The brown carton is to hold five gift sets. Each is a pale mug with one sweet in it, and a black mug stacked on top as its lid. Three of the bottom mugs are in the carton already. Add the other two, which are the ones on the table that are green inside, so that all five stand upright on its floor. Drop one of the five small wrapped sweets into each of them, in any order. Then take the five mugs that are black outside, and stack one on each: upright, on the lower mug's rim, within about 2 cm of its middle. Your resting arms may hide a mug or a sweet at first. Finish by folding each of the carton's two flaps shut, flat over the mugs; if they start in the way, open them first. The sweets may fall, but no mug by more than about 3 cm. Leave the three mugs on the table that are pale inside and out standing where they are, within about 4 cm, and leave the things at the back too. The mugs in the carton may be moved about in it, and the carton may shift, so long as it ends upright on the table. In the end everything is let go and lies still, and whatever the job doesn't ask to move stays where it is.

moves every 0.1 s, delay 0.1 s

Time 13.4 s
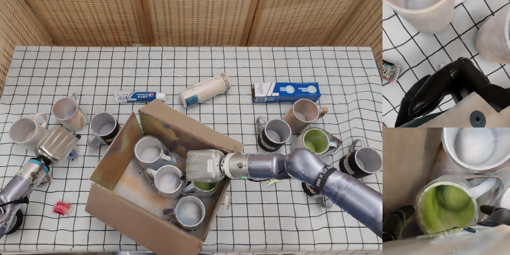C568 R513689287514598489401515507086e588602244 L404706312479597515556499583041e397609235

R500444503501503500508
R506435509502512502506
R512434513502521504500
R530452517503529504500
R543470517504533504500
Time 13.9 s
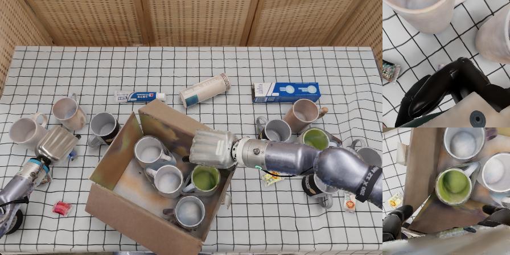C568 R517659292505599487407509536091e597579238 L404706312479597515556499583041e397609235

R558489515504535504500
R564497515505535504500
R568507514505535504500
R567511515505535503500
R566516515504536502500
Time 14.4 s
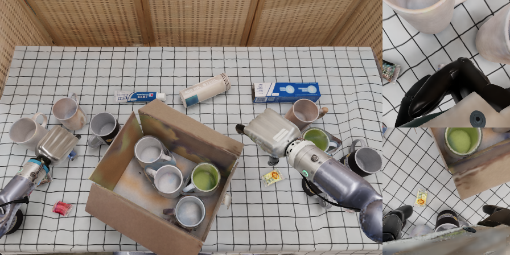C568 R549658301491600497446498584091e605572227 L404706312479597515556499583042e397609235

R563517516504536502500
R560521515504536501500
R559524516505536500500
R557529517505535499500
R556532516504535499500
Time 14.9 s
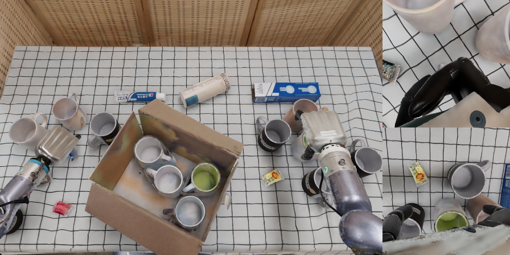C568 R581669310492599512509489599091e603584231 L404706312479597515556499583042e397609235

R545532513503528499500
R534531510503520499500
R518524506502511499500
R508517502501505499500
R502508502
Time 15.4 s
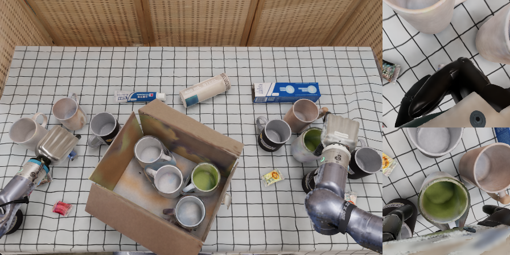C568 R595683314498598517540485591091e597600237 L404706312479597515556499583042e397609235

R501502501
hold
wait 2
R500506501
R500513500
R500519499
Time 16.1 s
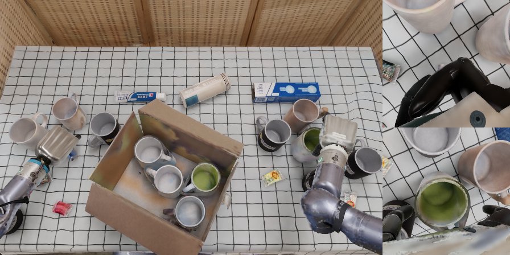C568 R596685315499598518540484590091e596603237 L404706312479597515556499583042e397609235

R501520499
R501516499500500500492
R500511499500500500492
R501506499499500500460
R500504499499500500460
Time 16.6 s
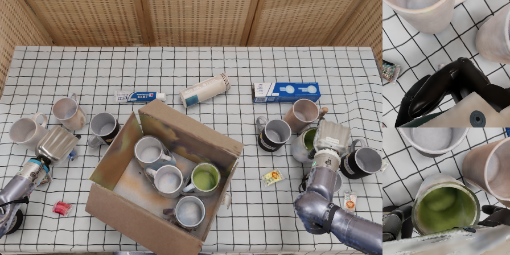C568 R596692314498598518540484590080e594608237 L404706312479597515556499583042e397609235

R501502500500500500460
R501502499500500500460
R500502499499500500460
R500502498
R500493498
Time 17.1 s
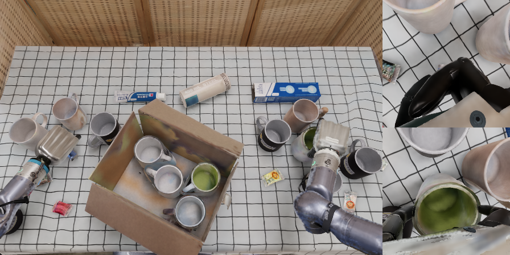C568 R596692315499598518539484591080e594608237 L404706312479597515556499583042e397609235

R500483498
R496460500501498500490 L499508497500494500500
R494439502502496499490 L497515495500488500500
R484431501503490499490 L500518494499491498500
R475432498502485500490 L501514497499496498500
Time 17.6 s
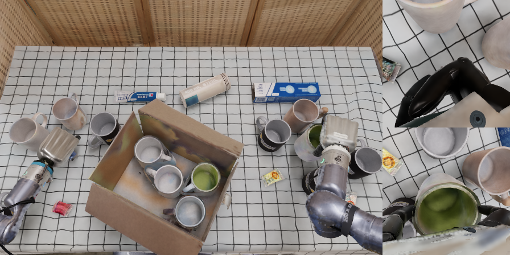C568 R592673312497599516533486593080e599592235 L404711311477597513547500588042e398612234

R464439494502481500490 L499508500
R458442493502478499490 L500507499
R449450493501476500490 L499505499500500500495
R446454494502476500490 L500504499500500500495
R440462494502476500490 L499502499500500501495
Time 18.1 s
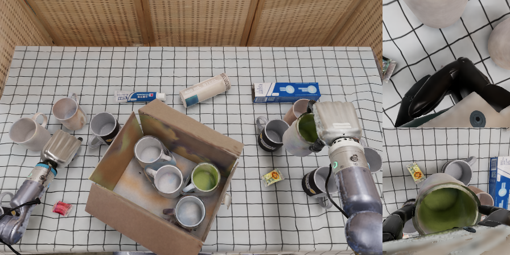C568 R569648307490599514496486599080e602569229 L404713311477597512547500589042e399616233

R438467494501476500490 L500501499500500500495
R434472494501475501490 L500501499500500500495
R434476493501476501490 L499502500500500500495
R432482490501476501490 L499502500500500500495
R431485490502475500490 L500501499500500500495
